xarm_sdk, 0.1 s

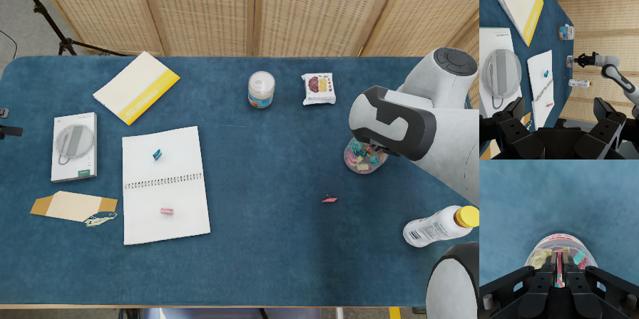R 602 -330 66, 0 0 -100, -89 -46 0, 5. L 551 536 158, 7 -96 -26, 2 -26 97, 85. Camera 234 -14 824, 37 3 -93, 7 -100 -1
right.set_servo_cartesian([602.2, -330.3, 65.8, -179.8, 0.0, -62.6])
right.set_gripper_position(52)
left.set_servo_cartesian([551.2, 536.4, 157.7, 104.9, 0.2, 4.4])
left.set_gripper_position(850)

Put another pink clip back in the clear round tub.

right.set_servo_cartesian([599.3, -329.5, 66.7, -180.2, 0.1, -62.6])
right.set_gripper_position(172)
left.set_servo_cartesian([551.3, 536.4, 157.6, 104.9, 0.2, 4.5])
left.set_gripper_position(848)
